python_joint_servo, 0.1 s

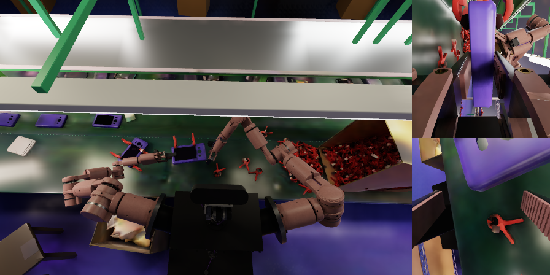R joints -30 100 75 -52 48 105 -31, 325 30 167, -30 41 -86, 91 -16 -39, 80. L joints -77 -42 135 -91 3 -55 -115, 338 234 165, 18 -98 0, 0 0 100, 22. Camera -129 31 1253, 48 1 -88, 3 -100 0
right.servo_j([-0.521, 1.753, 1.318, -0.906, 0.836, 1.827, -0.540])
right.gripper.move(0.080)
left.servo_j([-1.347, -0.731, 2.355, -1.592, 0.055, -0.967, -2.007])
left.gripper.move(0.022)

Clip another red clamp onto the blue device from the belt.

right.servo_j([-0.508, 1.744, 1.182, -0.864, 0.818, 1.792, -0.962])
right.gripper.move(0.081)
left.servo_j([-1.347, -0.731, 2.356, -1.592, 0.055, -0.967, -2.007])
left.gripper.move(0.000)
